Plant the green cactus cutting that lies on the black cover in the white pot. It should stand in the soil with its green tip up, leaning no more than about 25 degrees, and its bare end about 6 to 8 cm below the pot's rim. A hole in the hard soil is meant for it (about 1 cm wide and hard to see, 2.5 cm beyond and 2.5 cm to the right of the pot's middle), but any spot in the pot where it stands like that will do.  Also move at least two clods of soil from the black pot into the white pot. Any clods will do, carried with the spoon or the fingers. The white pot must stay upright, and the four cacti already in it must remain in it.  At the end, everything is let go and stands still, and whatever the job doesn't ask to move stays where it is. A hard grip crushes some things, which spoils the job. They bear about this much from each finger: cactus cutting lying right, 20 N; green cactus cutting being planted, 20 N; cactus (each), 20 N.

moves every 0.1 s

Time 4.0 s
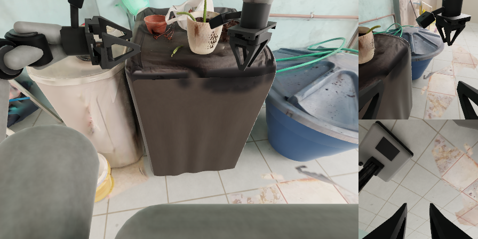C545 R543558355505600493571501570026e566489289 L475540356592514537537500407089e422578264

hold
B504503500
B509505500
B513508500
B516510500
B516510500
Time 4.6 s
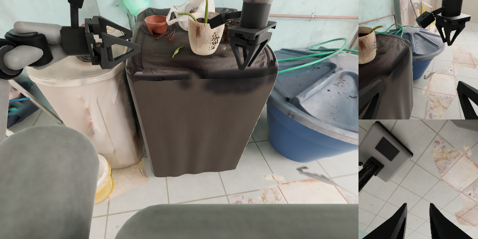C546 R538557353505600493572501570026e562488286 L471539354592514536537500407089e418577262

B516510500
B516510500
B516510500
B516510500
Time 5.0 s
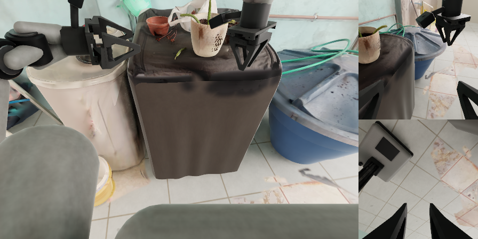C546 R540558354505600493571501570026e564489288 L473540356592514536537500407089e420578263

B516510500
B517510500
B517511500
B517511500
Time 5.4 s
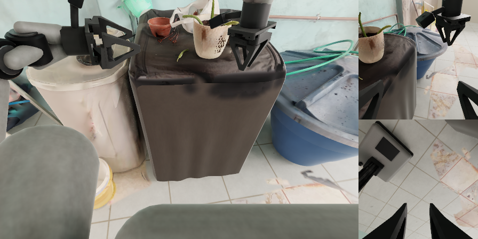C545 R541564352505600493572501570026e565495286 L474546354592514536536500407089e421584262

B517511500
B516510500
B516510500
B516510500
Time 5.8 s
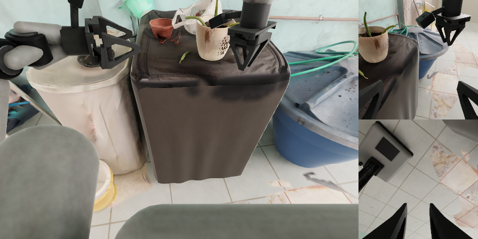C545 R542564355505600493572501570026e565495289 L475547356592514536537500407089e421584264

B516510500
B516510500
B516510500
B516510500
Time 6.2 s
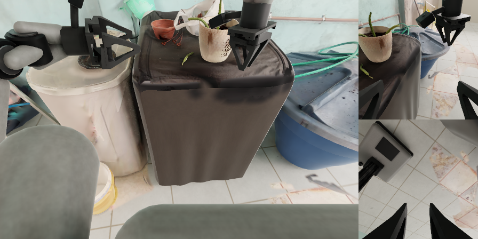C546 R543559355505600493572501570026e566491289 L475542357592514536536500407089e422579265

B517510500
B517511500
B517511500
B517511500
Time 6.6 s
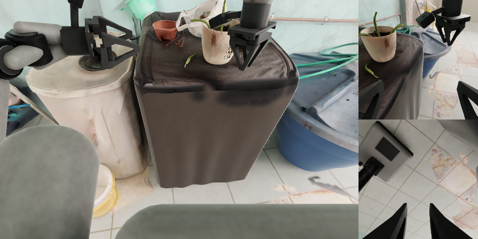C546 R541560354505600493572501569026e564491288 L474543357593514535536500407089e420580265

B516510500
B516510500
B516510500
B516510500
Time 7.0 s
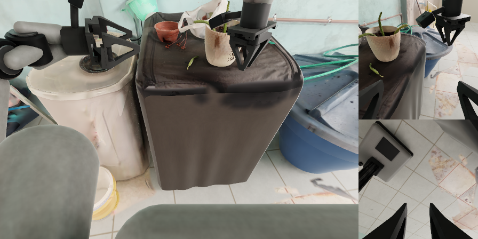C546 R542560354505600493572501569026e565491287 L474542356592514535536500407089e420580264

B516510500
B516510500
B516510500
B517510500
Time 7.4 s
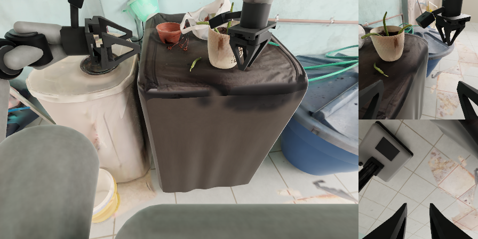C545 R539554356505600493572501570026e562485290 L471536358592514536536500407089e418574266

B517510500
B517511500
B517511500
B516511500
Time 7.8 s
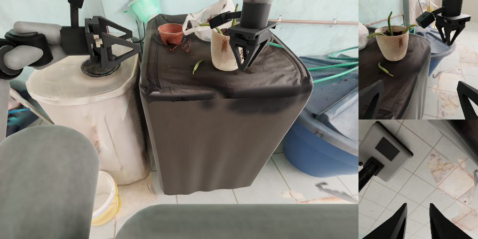C545 R540558353505600493572501569026e563489287 L473540355592514536536500407089e419578263

B516510500
B516510500
B516510500
B516510500
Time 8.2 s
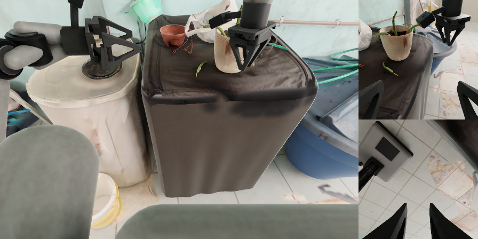C545 R544561354505600493573501569026e566492288 L476543357593514534535500406089e421581266

B517510500
B517510500
B517510500
B516510500
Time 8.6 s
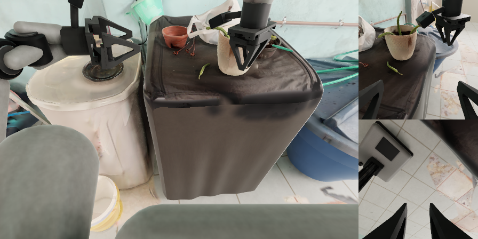C546 R541559358505600493573501569026e564491291 L474542360593514535535500406089e420579269

B516511500
B516511500
B516511500
B517510500
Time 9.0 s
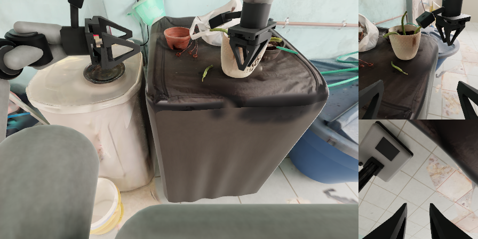C546 R539560350505600493572501569026e562491283 L472543352592514536536500407089e418580260

B517510500
B517510500
B516510500
B516510500
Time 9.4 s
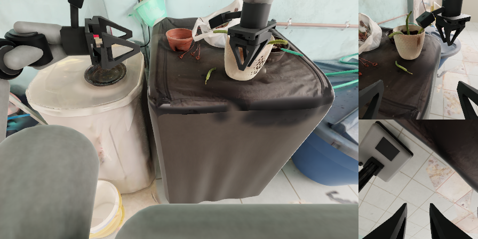C546 R539561356505600493572501569026e562493289 L472544358593514535536500407089e418581266

B516510500
B516510500
B516510500
B517510500
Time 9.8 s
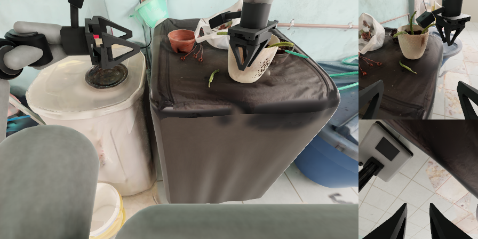C546 R542559353505600493572501570026e566490287 L475541354592514536537500407089e422579262

B517510500
B517511500
B516511500
B516511500
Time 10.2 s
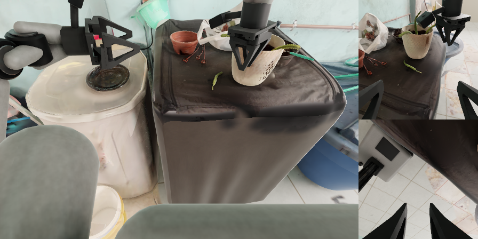C545 R545554355505600493572501569026e567486289 L477537357593514535536500407089e423574266

B516510500
B516510500
B517510500
B517510500
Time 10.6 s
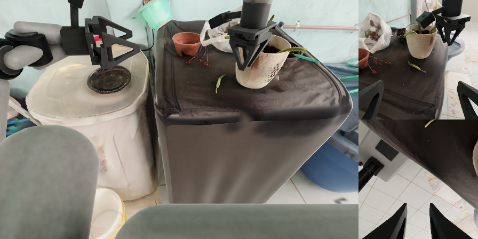C545 R540558354505600493572501570026e563489287 L473541355592514536536500407089e419578264

B517510500
B516510500
B516510500
B516510500
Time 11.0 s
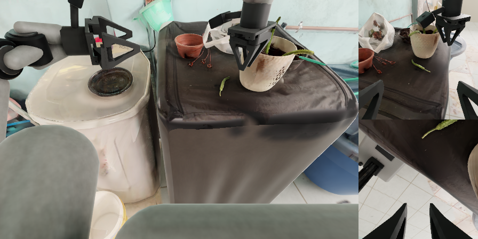C546 R542560355505600493572501569026e565492289 L474543357592514536536500407089e420580265

B516510500
B516511500
B516511500
B516511500
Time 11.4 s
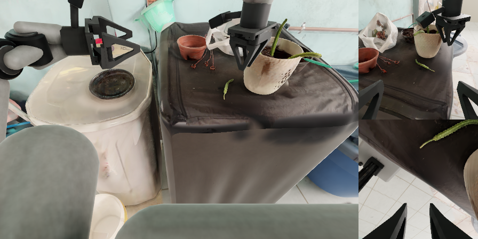C545 R536560355505600493571501570026e560492288 L469543356592514536537500407089e416580264

B517510500
B517510500
B517510500
B516510500
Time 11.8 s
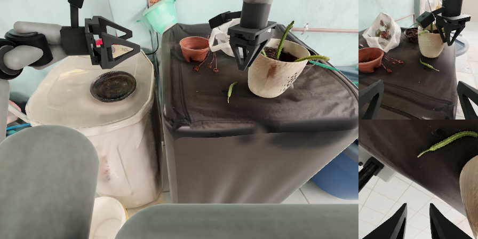C545 R546557354505600493572501570026e569488288 L478539356592514536536500407089e425577263

B516510500
B516510500
B516510500
B517510500
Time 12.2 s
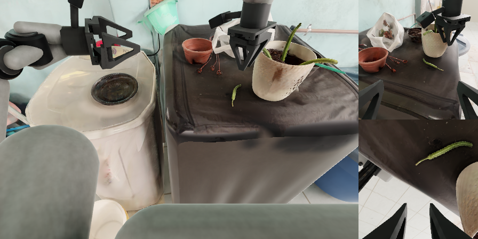C545 R542560353505600493572501570026e565491287 L475543355592514536536500407089e421580263

B517510500
B517511500
B516511500
B516511500
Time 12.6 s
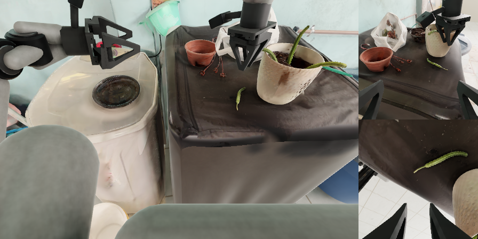C546 R543561355505600493572501570026e566492288 L476544356592514536536500407089e422581264

B516510500
B516510500
B516510500
B516510500
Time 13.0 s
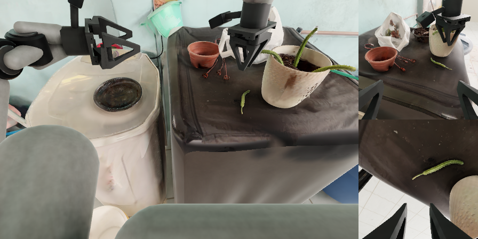C546 R541559355505600493572501569026e564491289 L473542357592514536536500407089e419579265

B517510500
B517510500
B517510500
B516510500
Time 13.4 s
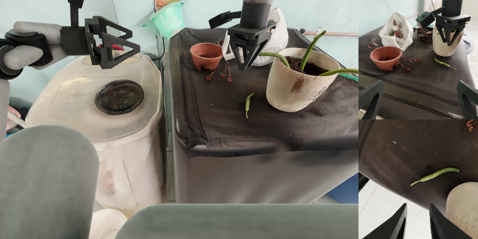C546 R543558354505600493572501569026e565490288 L475541357593514535535500406089e421578265

B516510500
B516510500
B516511500
B517511500
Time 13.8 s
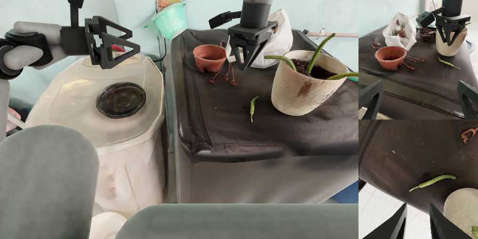C546 R543559351505600493572501569026e566490285 L475541353592514536536500407089e422579261

B512508500
B508505500
hold
hold
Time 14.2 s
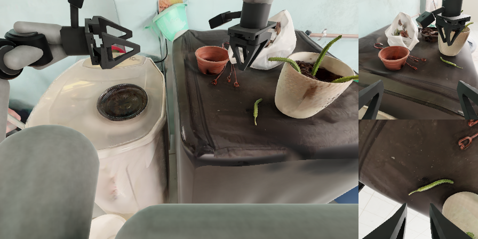C547 R542561353505600493572501569026e566492287 L475543355592514535536500407089e421581263

hold
hold
R501509492503506502540
R503518484505513503540
R508525477504517504530
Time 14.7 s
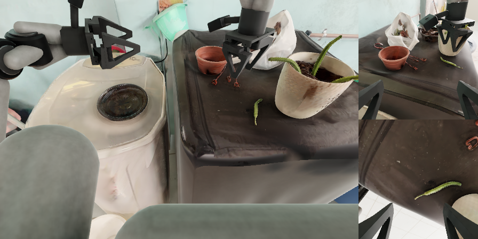C547 R541565349502600495577502564062e569493286 L475543355592514535536500407089e421581263

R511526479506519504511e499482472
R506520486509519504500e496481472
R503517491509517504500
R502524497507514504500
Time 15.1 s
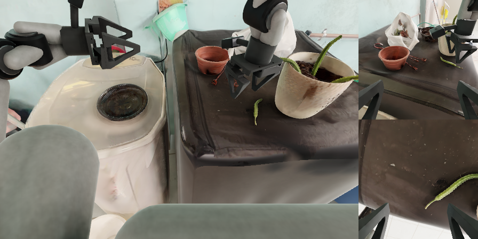C547 R543575344497600505590501544069e570489279 L475543355592514535536500407089e421580263

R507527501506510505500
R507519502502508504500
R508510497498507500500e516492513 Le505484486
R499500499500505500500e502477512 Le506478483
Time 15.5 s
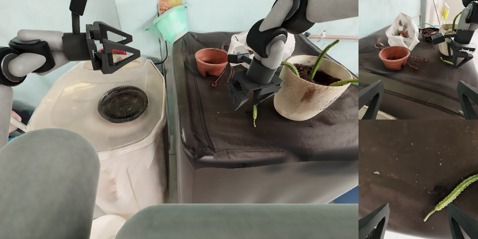C546 R542582347493599509594503535069e578493285 L471543358593513536536499407089e417578264

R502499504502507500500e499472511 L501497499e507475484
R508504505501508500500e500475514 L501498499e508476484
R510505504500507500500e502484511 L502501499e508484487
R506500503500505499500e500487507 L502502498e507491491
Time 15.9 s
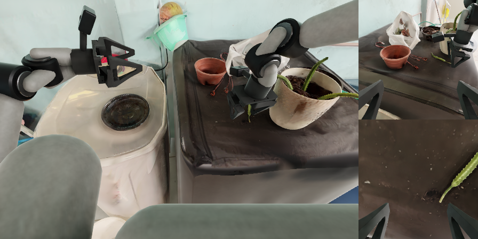C546 R546601348492599512595504530069e581504287 L472559356591515538538499408089e421588257

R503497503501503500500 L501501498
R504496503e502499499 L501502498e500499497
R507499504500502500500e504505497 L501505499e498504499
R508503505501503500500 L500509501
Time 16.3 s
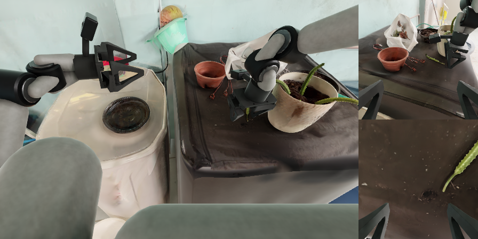C546 R548602350493599513596504527069e582505289 L474560357592514536537499407089e423589258

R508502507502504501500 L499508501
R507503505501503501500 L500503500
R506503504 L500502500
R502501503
